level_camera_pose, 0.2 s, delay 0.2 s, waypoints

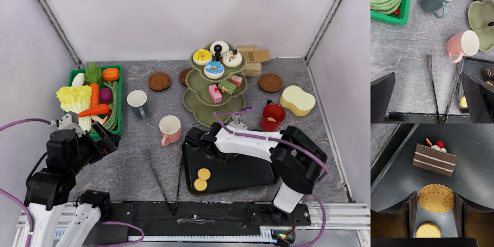R 108 875 377, 41 80 45, 75 -1 -66, 47. L -288 709 347, 9 55 83, 87 -45 20, 92. Camera 940, -4 86 50, 100 5 0
R527719344541580545575499434047 L428677337509555583587455520092

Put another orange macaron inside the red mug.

R528714346542578547574500433029
